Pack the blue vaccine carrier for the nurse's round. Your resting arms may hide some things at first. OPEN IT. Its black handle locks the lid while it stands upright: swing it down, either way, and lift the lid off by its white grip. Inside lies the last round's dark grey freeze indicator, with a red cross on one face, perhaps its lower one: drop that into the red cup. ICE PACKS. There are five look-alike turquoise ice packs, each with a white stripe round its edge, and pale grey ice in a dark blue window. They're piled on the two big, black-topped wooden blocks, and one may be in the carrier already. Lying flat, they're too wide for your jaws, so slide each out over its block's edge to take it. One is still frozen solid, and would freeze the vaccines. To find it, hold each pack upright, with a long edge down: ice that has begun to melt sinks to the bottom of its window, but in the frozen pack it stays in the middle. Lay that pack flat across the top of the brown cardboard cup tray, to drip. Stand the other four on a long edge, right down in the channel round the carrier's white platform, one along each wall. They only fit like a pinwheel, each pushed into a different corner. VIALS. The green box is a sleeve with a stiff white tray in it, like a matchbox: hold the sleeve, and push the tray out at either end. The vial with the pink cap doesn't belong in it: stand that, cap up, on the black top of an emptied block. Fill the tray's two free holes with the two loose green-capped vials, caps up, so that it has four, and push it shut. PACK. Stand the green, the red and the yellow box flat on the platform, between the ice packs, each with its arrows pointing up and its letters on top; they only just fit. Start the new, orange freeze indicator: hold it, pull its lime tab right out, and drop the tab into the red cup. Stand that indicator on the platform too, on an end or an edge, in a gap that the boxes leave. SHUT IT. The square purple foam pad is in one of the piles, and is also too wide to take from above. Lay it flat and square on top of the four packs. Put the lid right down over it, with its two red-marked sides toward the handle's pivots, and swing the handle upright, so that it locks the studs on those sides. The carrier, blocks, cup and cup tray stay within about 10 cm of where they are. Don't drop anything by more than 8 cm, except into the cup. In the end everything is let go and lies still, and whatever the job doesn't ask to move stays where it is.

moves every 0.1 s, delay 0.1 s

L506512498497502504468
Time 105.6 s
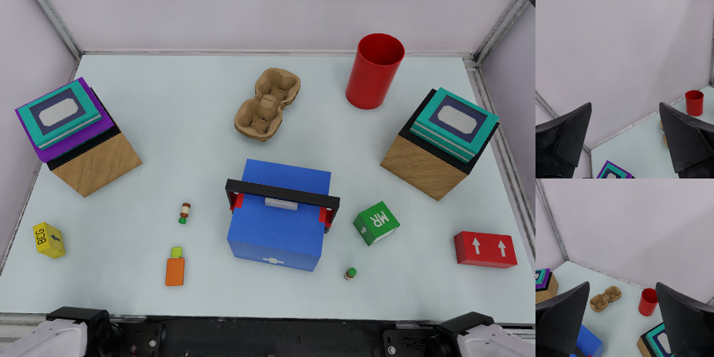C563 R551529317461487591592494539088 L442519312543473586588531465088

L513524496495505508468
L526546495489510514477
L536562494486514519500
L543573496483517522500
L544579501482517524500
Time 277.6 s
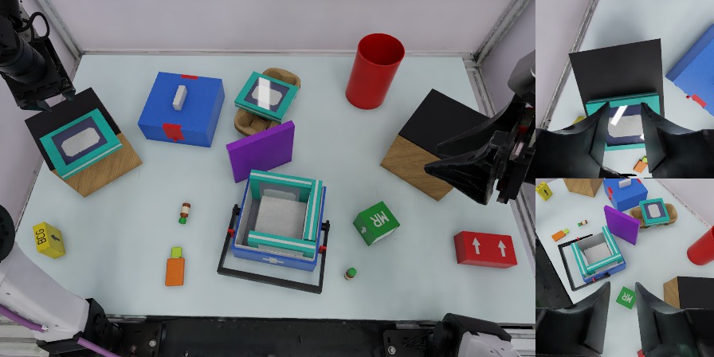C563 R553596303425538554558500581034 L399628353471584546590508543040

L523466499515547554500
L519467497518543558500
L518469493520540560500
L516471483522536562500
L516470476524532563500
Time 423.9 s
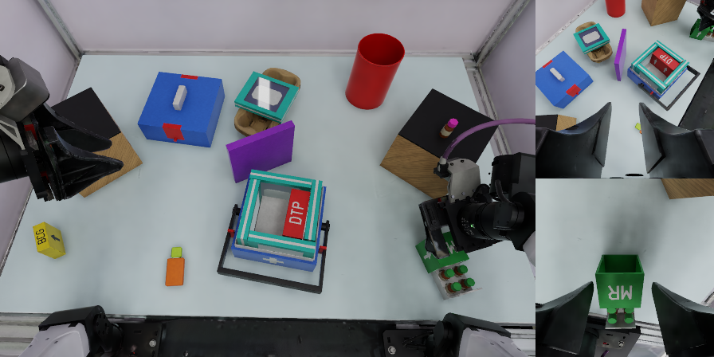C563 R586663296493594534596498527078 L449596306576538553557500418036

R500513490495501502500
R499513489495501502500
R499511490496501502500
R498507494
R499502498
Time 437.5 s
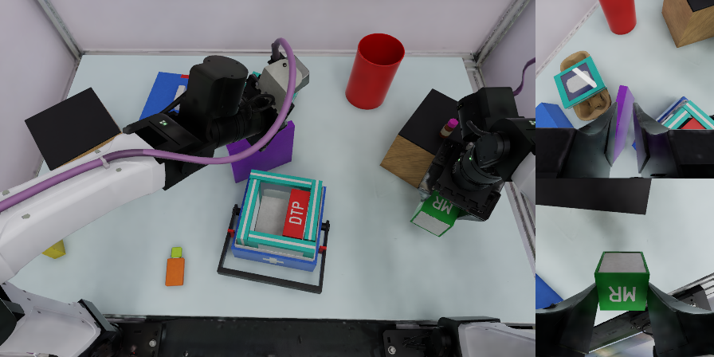C563 R579646310518595524587496451060 L503624342566545560560516422020

R427458522490440499490 L424465468493513500500
R424463515489439499490 L427465458493513498500
R421468507490439498490 L433465446493513495500
R419472501491439498490 L438464437494513493500
R417478492492439498490 L449464428496512491500
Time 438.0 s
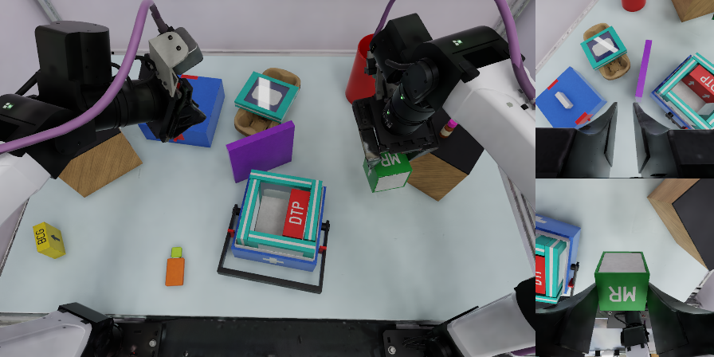C563 R549630323502596526597491524060 L469611334567549556559510420020

R416482485492439498490 L458464422497511489500
R416489477493440498490 L472468427499510488500
R417493471494440498490 L482472434500509488500
R420504466495444499490 L493480452500508490500
R423512465496448499490 L498486467499508492500
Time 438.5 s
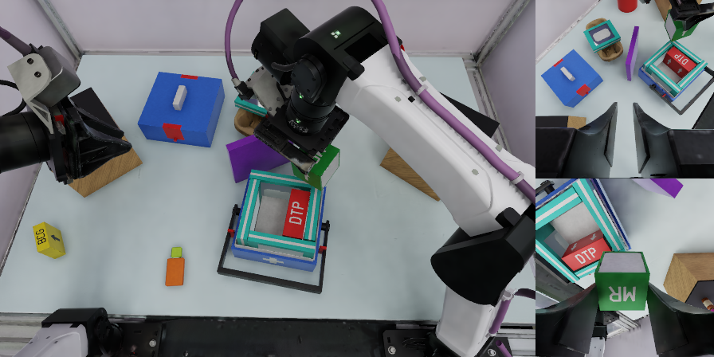C563 R515626320489597520554489584060 L450598311571541557561505421020

R446518473496464500490 L503494483498507494500
R466519483497478501490 L504500494497506496500
R488518492497491501490 L506501498498506496500
R499518498496498500490 L505500499499505496500
R500510498497499501490 L506499498499505496500
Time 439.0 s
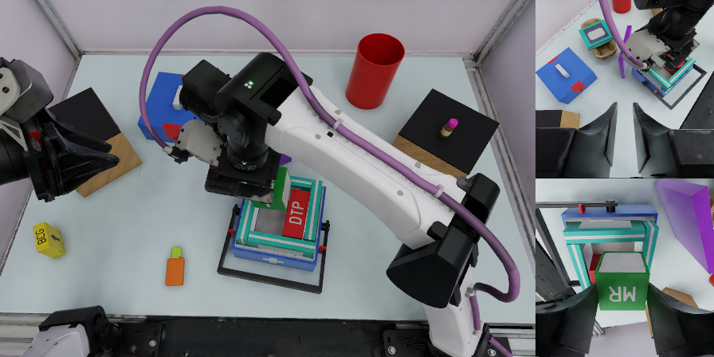C563 R498634311487599510517492598060 L448597307573540556560502420020

R498499500499500503490 L505498498499505496500
R497496500499500504490 L505498498499505497500
R498495499499500504490 L505498498499505497500
R499495499499500504490 L505498498499504497500
R500495498498500503490 L503497498500503497500
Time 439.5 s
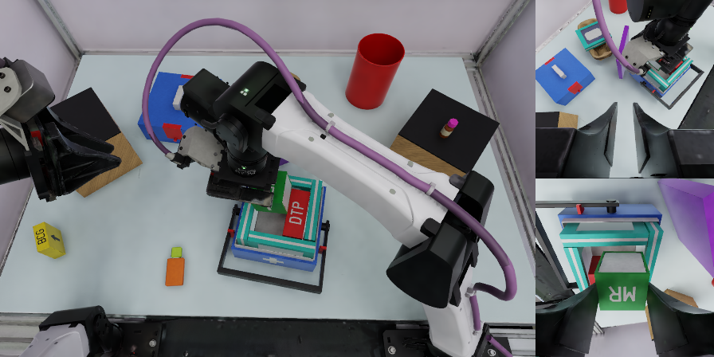C563 R498637311488599510517492598060 L449597306575539553558501418020

R500494499499500503490 L502496498
R500493499499500503490 L501497499
R500493498 L501498500
R499493498
R500494498
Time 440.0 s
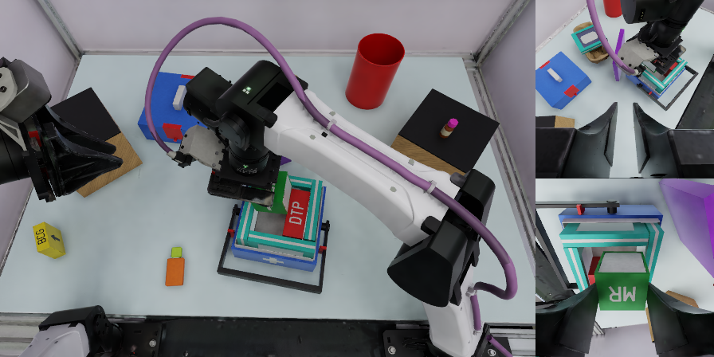C563 R498637311487599508517494598060 L450597306577538552556499417020

R500496499
R500498500
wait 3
R499501502501501501490
R498501505502501502490
R497507504
R497512503
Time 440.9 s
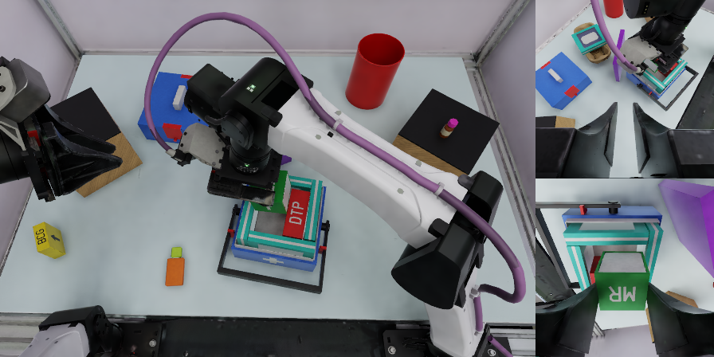C563 R497635311485598509517494598060 L450596306577537552556499417020

R495513503501501502490
R493511504501501503490
R490509506502501506490
R491510507503500509490
R495511506503500511490
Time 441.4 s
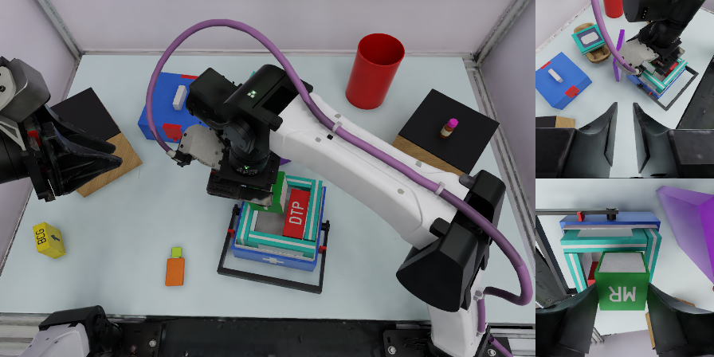C563 R497638312481598510518493598060 L450596306577537552556499417020

R495511506503500512490
R496515507505500511490
R497518508507500509490
R498524507508500505490
R498530506509500501490
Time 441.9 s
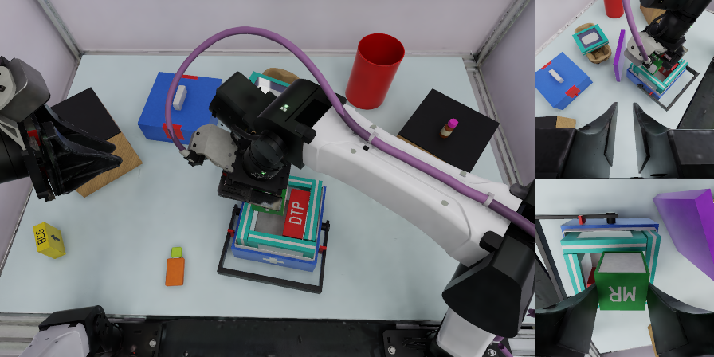C563 R498638311469594515519490598060 L450596306577537552556500417020

R497539506505500498490
R497547507502500496490
R498551508500501494490
R499556508499501492490
R502558507499501491490
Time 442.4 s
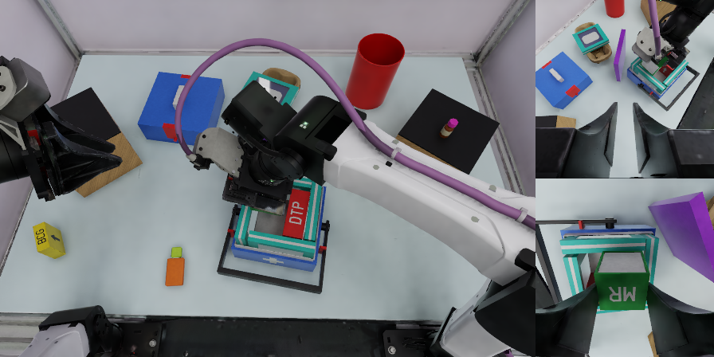C563 R498638311463591519519487597060 L449596306577538552556500417020

R503560506498501489490
R503560506497501489490
R502560506497501488490
R502560506497501488490
R502560506496501488490
R503560506496502488490
R502560506497502488490
R502560506497501488490
R502560506496502488490
R502560506496502488490
R502560506496502488490
R502559506496502488490
R502559506496502488490
R502559506496502488490
R500500500500500500490
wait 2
R499503500
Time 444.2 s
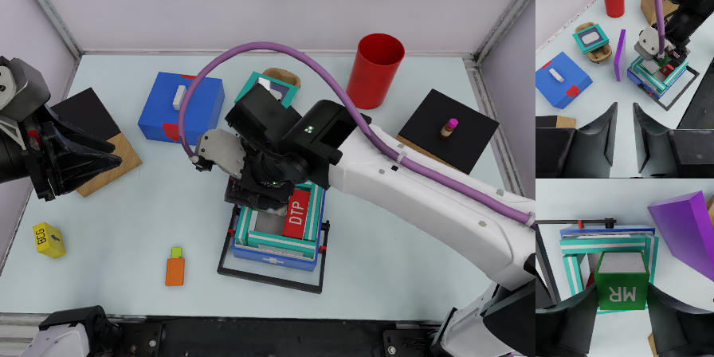C563 R498638311462590520519486597060 L449596306577538552556500417020

R498503500
R498503500
R499503501
R499503501
R499502502
R499503501
R500496501
R500489500
R499487501
R498486501
R497490502
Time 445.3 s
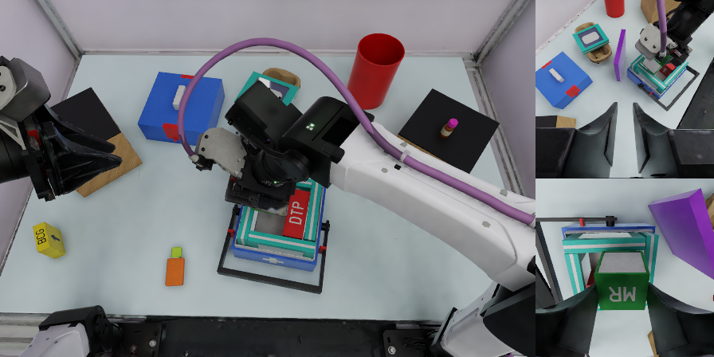C563 R499637310462590520519486597060 L449596306577538552556500417020

R499496501
R499498501
R498498502
R497498502
R497498502
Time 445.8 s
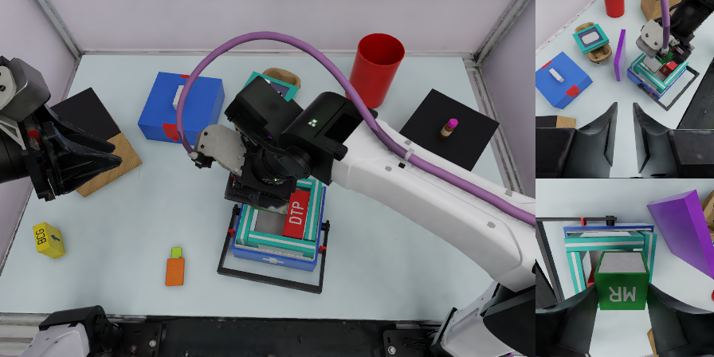C563 R499635310462590520519486597060 L449596306577538552556500417020

R497499502
R498501502
R499502501
hold
hold
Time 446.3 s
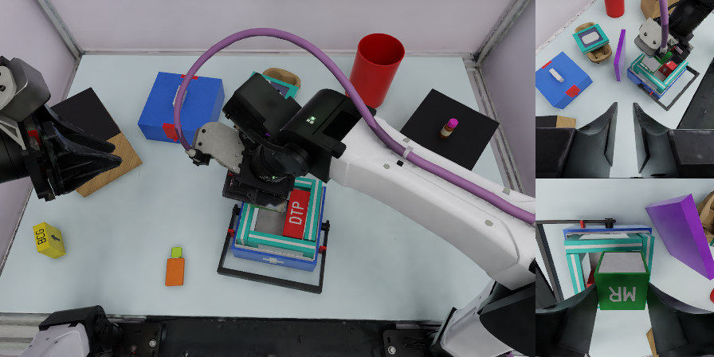C563 R498635311462590520519486597060 L449596306577538552556500417020

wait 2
R506499496496501493490
R511498493493502485490
R510500494490502479490
R510505493489502475490
R508510493489502478490
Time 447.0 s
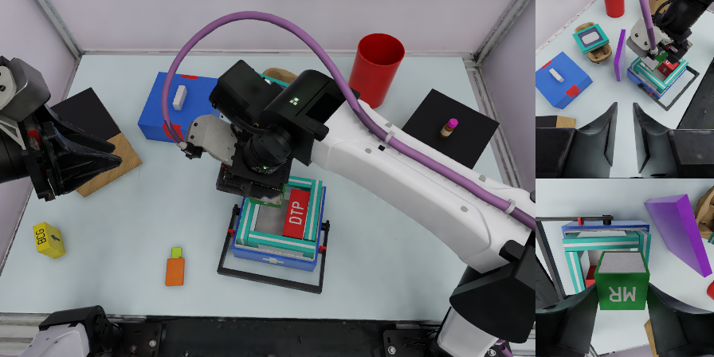C563 R497632312470594517519488597060 L449596306577538552556500417020

R506512493491502482490
R509508492494501488490
R511502491496501492490
R511500491497501495490
R508498492498501496490
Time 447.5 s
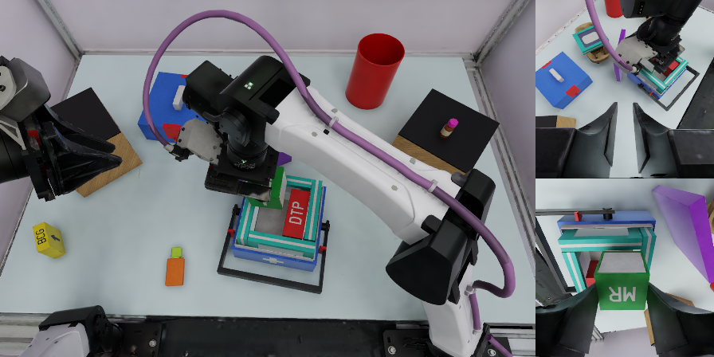C563 R497636313484598510518493598060 L449596306577538552556500417020

R506498494499501497490
R505498494
R504499495
R503499496
R502500497
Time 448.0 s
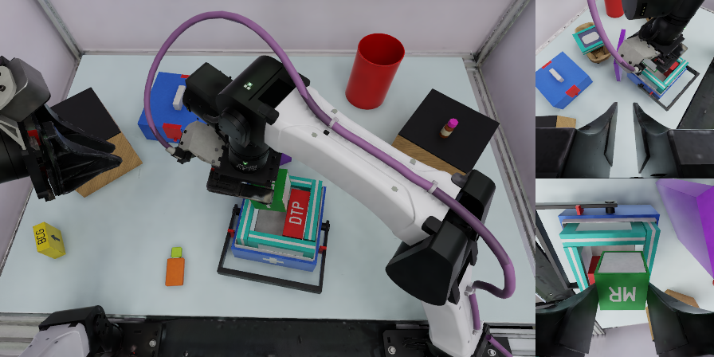C563 R498636311487599509518494598060 L449596306577538552556500417020

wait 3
R499500501501499501490
R497501503502499502490
R497506502502499502490
R496511502
R494510502501499503490
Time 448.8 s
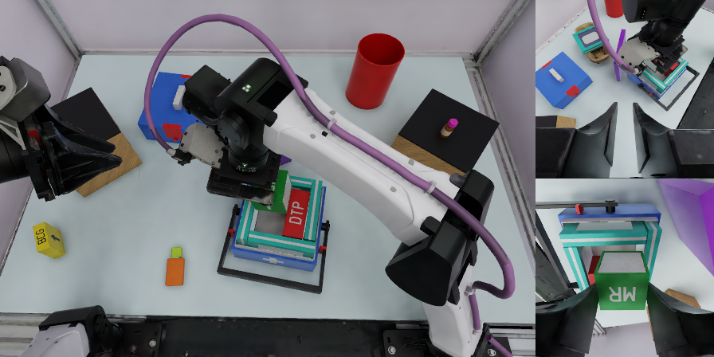C563 R498637311488599509519493598060 L449596306577538552556500417020

R491504503502499506490
R489500506504499509490
R490501506504499512490
R493500505504499514490
R494497506505499517490
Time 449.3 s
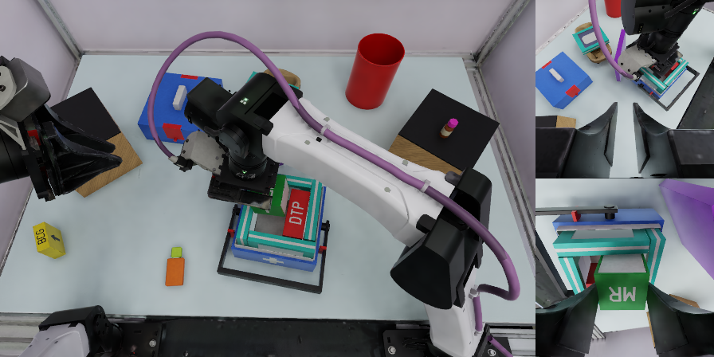C563 R497642312487599510519493598060 L449596306577538552556500417020

R495498507507499516490
R496500509508499515490
R496506509509499511490
R496512508510498508490
R495517508507498506490
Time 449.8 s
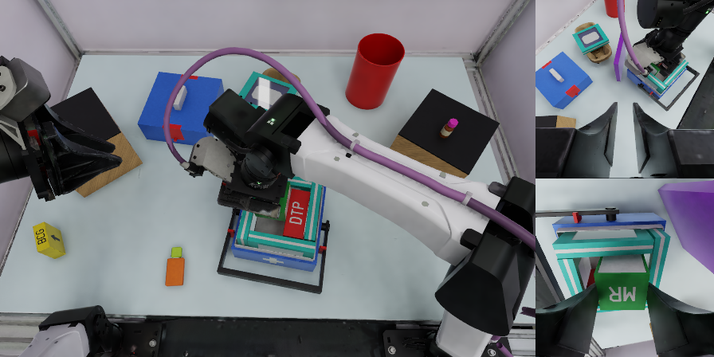C563 R499645310477596515520490598060 L449596306577538552556500417020

R495520508505498504490
R495517509504499504490
R495516508503499504490
R497513507503499503490
R498510506502499502490
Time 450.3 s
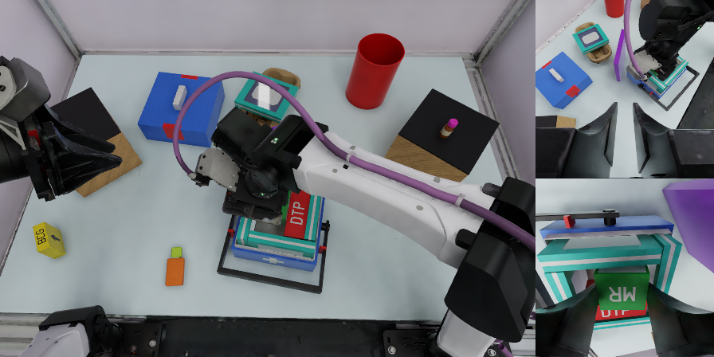C563 R499652310476596517520488597060 L449596306577538552556500417020

R498506505502499502490
R498504506502499502490
R498504505502499502490
R499503505
R499503505
